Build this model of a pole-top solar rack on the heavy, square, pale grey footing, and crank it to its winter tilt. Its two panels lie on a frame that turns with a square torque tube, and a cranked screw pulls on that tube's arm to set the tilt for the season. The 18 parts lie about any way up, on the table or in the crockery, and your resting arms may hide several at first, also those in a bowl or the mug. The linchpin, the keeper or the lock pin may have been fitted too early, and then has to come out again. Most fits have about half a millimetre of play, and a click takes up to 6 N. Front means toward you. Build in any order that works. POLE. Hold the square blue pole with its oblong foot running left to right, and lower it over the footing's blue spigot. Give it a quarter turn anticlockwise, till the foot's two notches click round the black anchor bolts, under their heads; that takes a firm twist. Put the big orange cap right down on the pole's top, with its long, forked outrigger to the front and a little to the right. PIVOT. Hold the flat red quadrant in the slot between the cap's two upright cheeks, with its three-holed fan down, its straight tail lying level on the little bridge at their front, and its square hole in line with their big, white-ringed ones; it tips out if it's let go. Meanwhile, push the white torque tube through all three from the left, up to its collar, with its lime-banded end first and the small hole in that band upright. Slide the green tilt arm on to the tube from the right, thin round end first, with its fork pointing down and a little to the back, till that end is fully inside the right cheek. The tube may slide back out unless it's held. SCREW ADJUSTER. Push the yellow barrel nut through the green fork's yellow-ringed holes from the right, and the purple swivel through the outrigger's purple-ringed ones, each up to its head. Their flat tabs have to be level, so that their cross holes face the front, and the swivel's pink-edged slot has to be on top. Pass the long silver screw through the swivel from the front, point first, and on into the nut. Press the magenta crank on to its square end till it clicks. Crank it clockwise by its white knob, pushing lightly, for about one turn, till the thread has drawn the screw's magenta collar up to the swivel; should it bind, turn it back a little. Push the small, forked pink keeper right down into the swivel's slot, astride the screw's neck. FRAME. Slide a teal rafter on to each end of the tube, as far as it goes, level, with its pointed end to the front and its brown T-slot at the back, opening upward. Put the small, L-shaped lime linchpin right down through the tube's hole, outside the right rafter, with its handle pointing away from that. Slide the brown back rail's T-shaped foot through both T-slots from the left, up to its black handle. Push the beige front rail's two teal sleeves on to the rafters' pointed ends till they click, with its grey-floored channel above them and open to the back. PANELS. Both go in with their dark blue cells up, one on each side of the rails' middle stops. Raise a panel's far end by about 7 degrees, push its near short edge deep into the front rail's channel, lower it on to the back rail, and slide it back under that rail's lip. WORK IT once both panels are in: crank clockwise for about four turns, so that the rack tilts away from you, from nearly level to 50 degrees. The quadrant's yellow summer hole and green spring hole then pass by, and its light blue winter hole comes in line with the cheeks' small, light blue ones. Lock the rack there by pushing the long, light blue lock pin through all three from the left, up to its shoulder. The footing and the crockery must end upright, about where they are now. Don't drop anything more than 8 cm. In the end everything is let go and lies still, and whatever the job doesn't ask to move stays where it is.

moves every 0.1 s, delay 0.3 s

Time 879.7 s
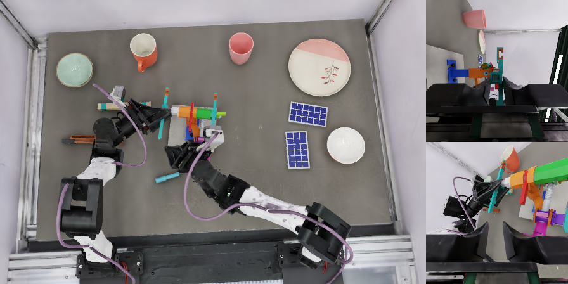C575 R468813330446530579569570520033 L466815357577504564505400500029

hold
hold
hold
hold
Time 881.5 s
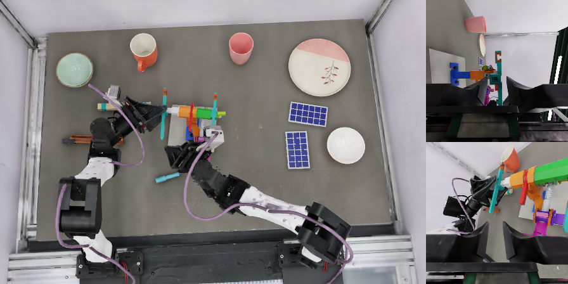C575 R468813330446530579568570520033 L463815358575503566505400499047

L498502500
L499502500
L500502500
L501502500
L500503500
L500502501
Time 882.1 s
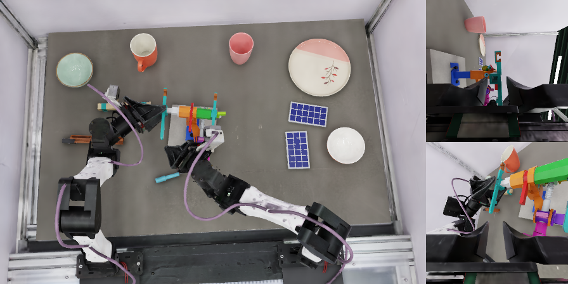C575 R468813330446530579568570520033 L462815358575503566505400499047

L500502501
L500503501500500501460
L500502501500500501460
L500502501500500500465
L500499501500500500473
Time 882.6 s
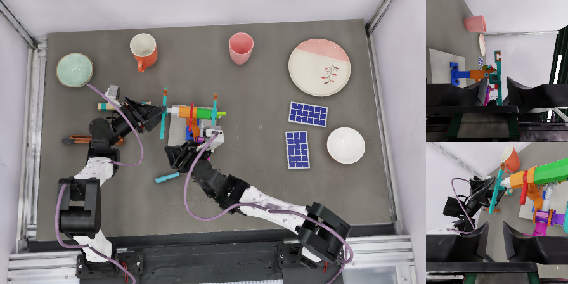C575 R468813330446530579568570520033 L462815358575503566505400499035

L500499500500500500473
L500499501500500500473
hold
hold
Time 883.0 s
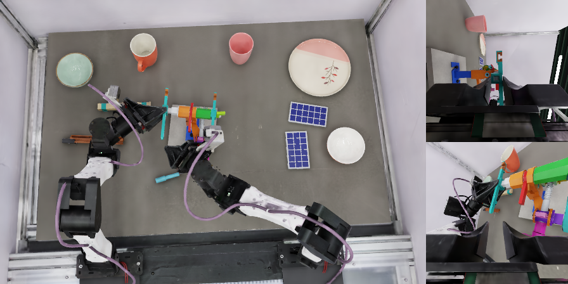C575 R468813330446530579568570520033 L462816358575504566505400499028

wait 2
L503499500
L506499500
L506499500
L508499500
L509499500
L510499500
L513500499
L511500499
L508500500
L505500500
L504500500
L504500500
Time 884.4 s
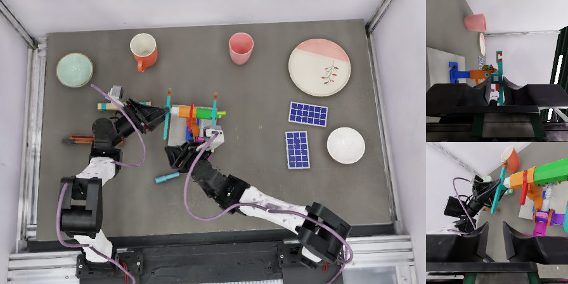C575 R468813330446530579568570520033 L465816358575504566505400499028

L505500500
L504500499
L504500499
L503500499
L503500499
L502500499
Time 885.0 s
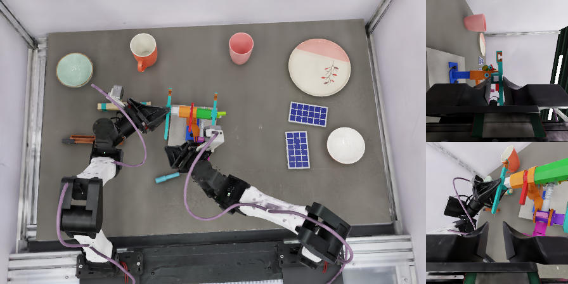C575 R468813330446530579568570520033 L465816358575503566505400499028

L502500499
hold
hold
L501500499500501500506
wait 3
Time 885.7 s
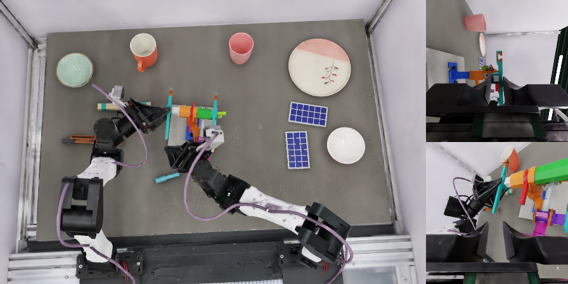C575 R468813330446530579568570520033 L465816358575503566505400499028

hold
L501500499500501500509
hold
hold
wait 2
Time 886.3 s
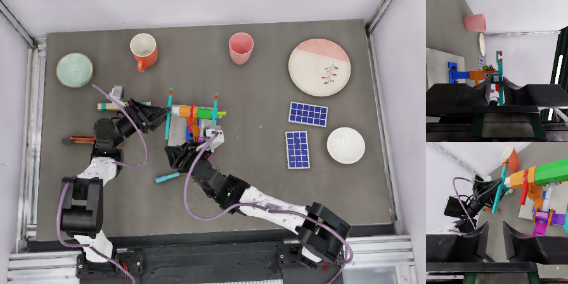C575 R468813330446530579568570520033 L465816358575503566505400499028

L500500500500500500514
hold
L499500500500500500496
L493500503500498500488
L492500503500498500491
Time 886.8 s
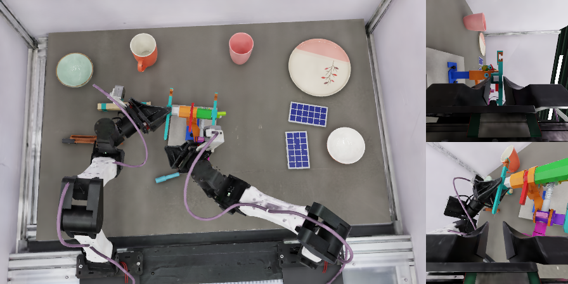C575 R468813330446530579568570520033 L468815357576503565505400499041

L494500502
L494500502
L495500502
L496500501
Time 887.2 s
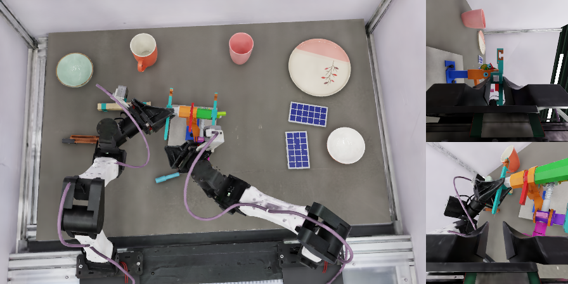C575 R468813330446530579568570520033 L468816357577503564505400499029

hold
hold
hold
hold
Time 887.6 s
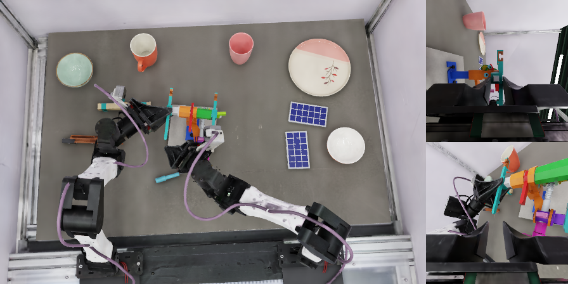C575 R468813330446530579568570520033 L467816357576503565505400499029

L500500500
hold
L500500500500500500521
L500500500500500500521
L500501500500500500515
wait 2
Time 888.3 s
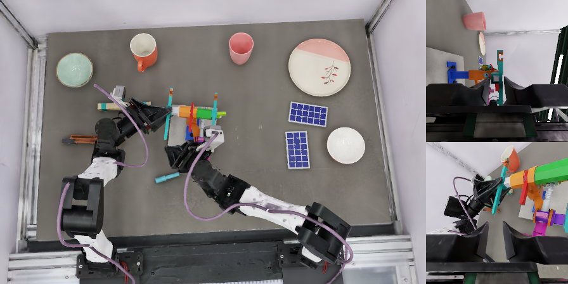C575 R468813330446530579568570520033 L467816357576503565505400499041

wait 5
R501499501 L489505491497500501500
R502498502499500499500 L478509481495501502500
R503498502 L473511475493501502500
R502495502499499499500 L472511477489499504500
R502492502 L475513481484497507500
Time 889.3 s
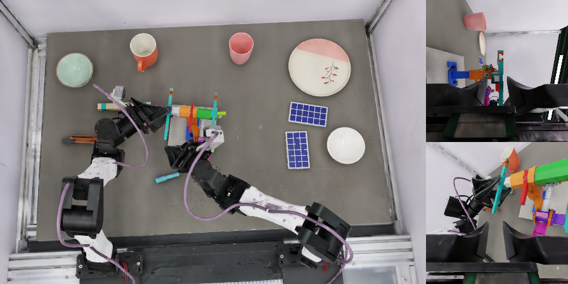C575 R468813330446530579569570520033 L464818356575505566506400502049

R502488503499498500500 L479514485481496508500
R502486503499497500500 L480517487480495508500
R502485503499497500500 L481519488479495508500
R503485502499496500500 L480520490479494508500
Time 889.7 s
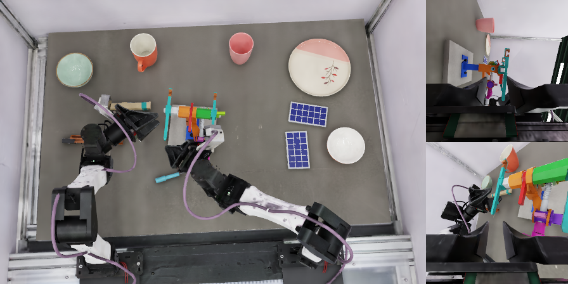C575 R469813331447531579569569519033 L454819352571515569509401512049

R503486502499496500500 L479516492479493509500
R503487502499496500500 L478509494481493510500
R503487502499496500500 L477507494481493510500
R503487503499496500500 L476508492480493511500
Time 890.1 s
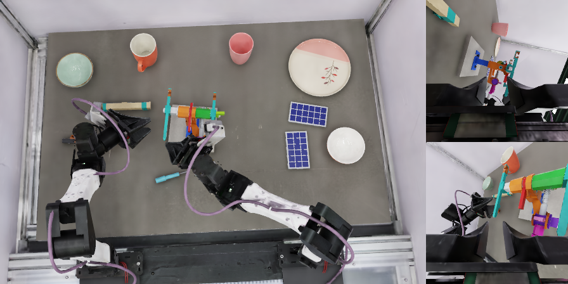C575 R469810332446532578569570519033 L449824349566530569513405529049

R504487503499496500500 L475510490478492511500
R504487503499496500500 L474511488477492511500
R504488503499495499500 L473509488477492511500
R504488502500495499500 L472508488477492511500
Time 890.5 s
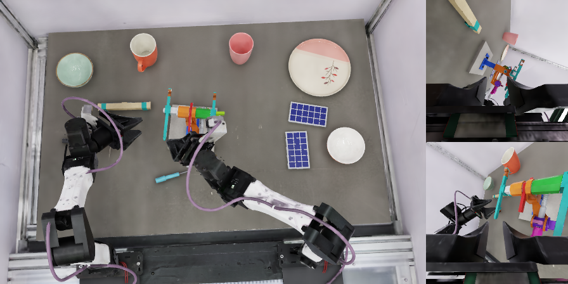C575 R470808334445533577568571519033 L441827349556549567518414548049

R505488503500495499500 L472509488477491511500
R505488502500495500500 L472512487476491511500
R505488503500495500500 L472516486474491510500
R505487503500495500500 L471518485473491510500
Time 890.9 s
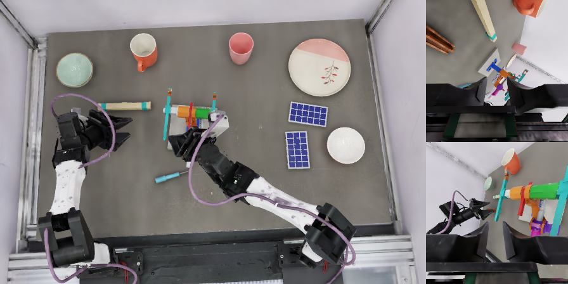C575 R471806336443534575568571519033 L433828348546564562520425563049

R505487502500495500500 L471518485473491510500
R505487502501495500500 L472516484473491510500
R505488502501494500500 L472515483473491510500
R505488502501494500500 L472514482473491510500
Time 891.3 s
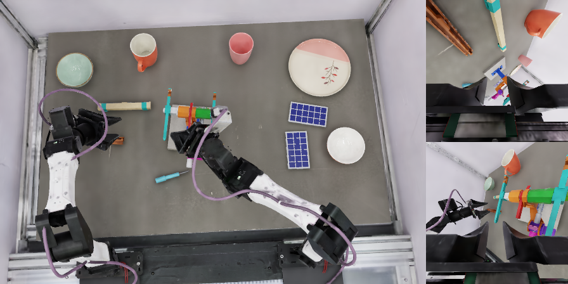C575 R473805338442535574567572519033 L424830348534578553520440577049

R505488503501495500500 L471514481473490510500
R505488502501495500500 L471513480473490510500
R505488501501495500500 L472513480472489510500
R505488501501495500500 L472512479472489509500
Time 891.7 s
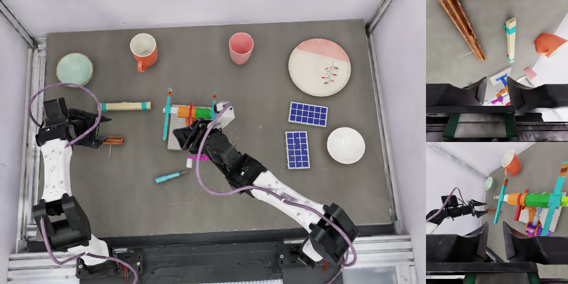C575 R475804340440535572566573519033 L416833348521590539517458589049

R506489502501495500500 L473511479473489509500
R506489502501495500500 L473510479473490509500
R506491502501495500500 L468511484477491508500
R505491501502495501500 L465512489481493507500
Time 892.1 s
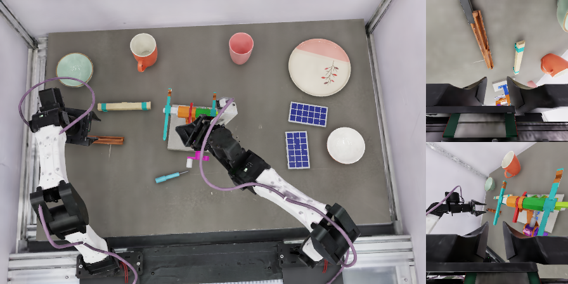C575 R477802341439536571565573519033 L406837347509598520511479597049

R503491499502495501500 L470511489485495505500
R502492499502495501500 L475513489490497503500
R502493499502495501500 L483513490493499501500
R503494499502496500500 L487513493496500500500
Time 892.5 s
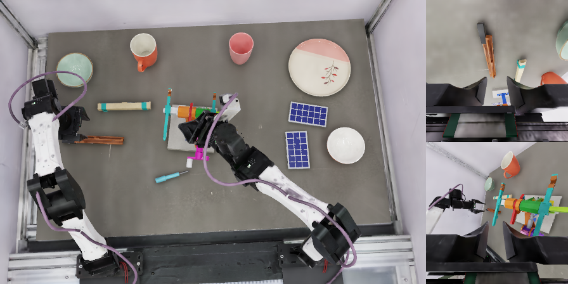C575 R478802343438536569565574520033 L395840349501600508504492600049

R503494499503496500500 L488514495497501500500
R502494498503497500500 L492512496497501500500
R502495499503497500500 L497513492495501499500
R503496499502497500500 L502514489494501499500
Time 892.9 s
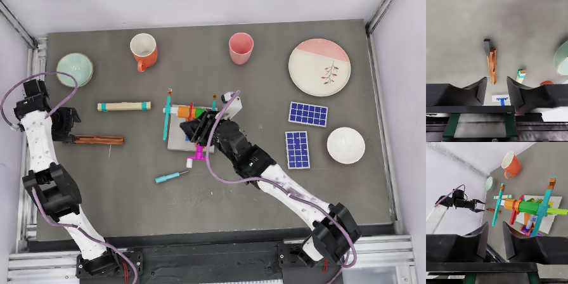C575 R479802344437536568564574520033 L389843349499600506502494600049

R503497500502498500500 L504515486493501498500
R504498500 L505516484492500498500
R503499499 L505516484492500498500
R503500499 L505516485492500498500
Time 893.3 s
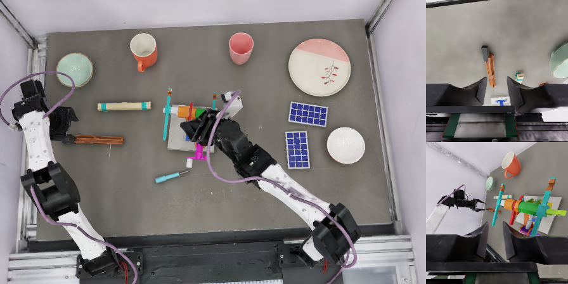C575 R479802344436536568564574520033 L388845349499600508502492600049

R503500499502498500500 L504514486492500498500
R502499498502498500500 L504511487493500498500
R502499498502497500500 L504509487493500498500
R502499497502497500500 L504507487493500498500
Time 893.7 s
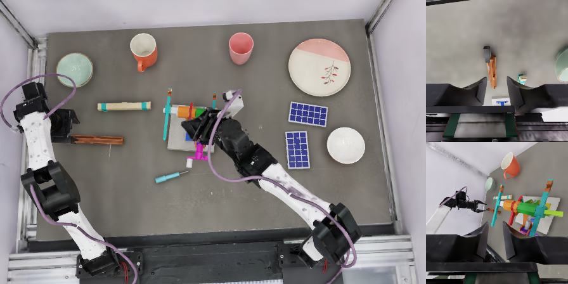C575 R480802345437536569564574520033 L388847348499600506502494600049

R502500497502497499500 L504507487493500498500
R501500497 L504507487493500498500
R500500498 L504506487494500498500
L503504489495500499500
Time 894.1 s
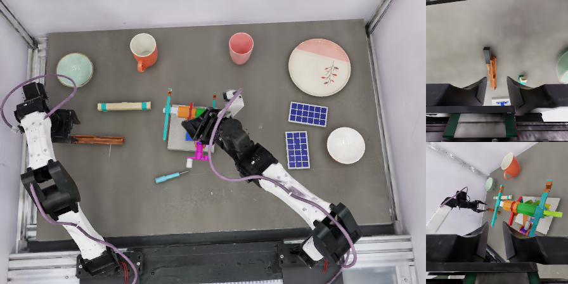C575 R480802345436536568564574521033 L388848348500600506502494600049

R500502500 L503502491496500499500
R500502500 L501500494
L500500497
hold
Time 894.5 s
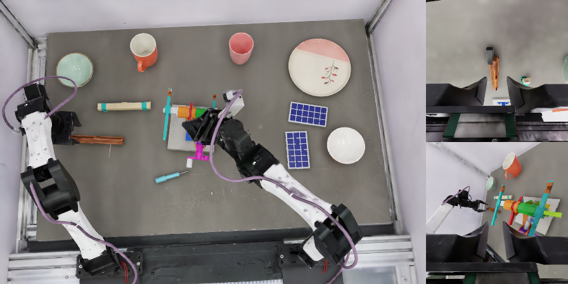C575 R480801344435535567564573523033 L389850346501600502502498600049

hold
hold
hold
L499500503503500501500
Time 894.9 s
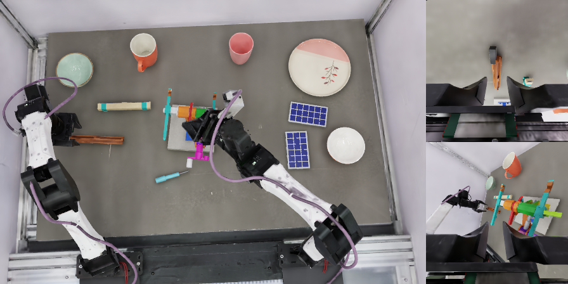C575 R480802344435535567564573523033 L389850345501600500502500600049

L499501505505500501500
L499501505507500501500
L498497508509501501500
L497493511512501502500
L497487513514501502500
L497484514515501502500
L497482516515501502500
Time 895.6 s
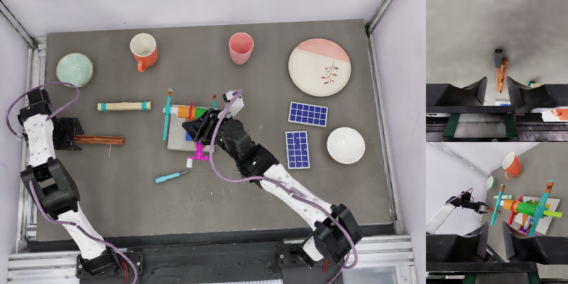C575 R480802344435535567564573523033 L390855342502600498502502600049

L498483516515501501500
L499485515515501501500
L500486514515501501500
L499486515515501501500
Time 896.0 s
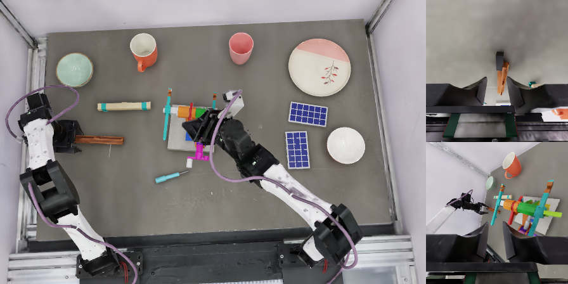C575 R480802344435535567564573523033 L389856342501600502502498600049

L498485516515501501500
L498486517515501502500
L499489516513501502500
L500491517512501502500
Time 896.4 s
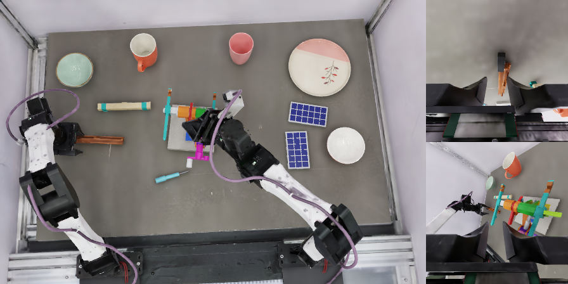C575 R480802344435535567564573523033 L390857341502600507502493600049

L501491519511502501500
L501492518510502501500
L502493516509501500500
L502496514507501500500
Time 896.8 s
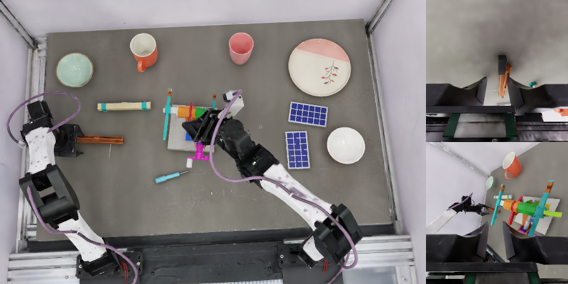C575 R480802344435535567564573523033 L390859341501599511502489599049

L503496513507501500500
L503496513506501500500
L503496513506501500500
L503496513507501500500
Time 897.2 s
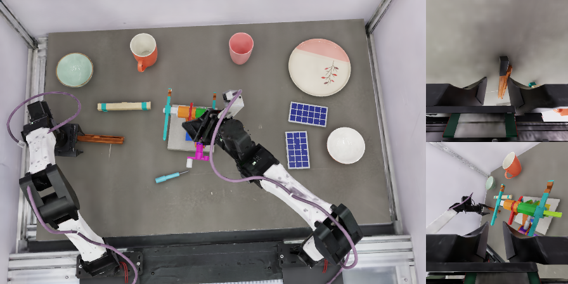C575 R480802344435535567564573523033 L389859342501599512502488599049

L503496513507501500500
L503496513506501500500
L503496513506501500500
L502496512506501500500
L500497508504500500500
L500497505
L500497502
L500498501
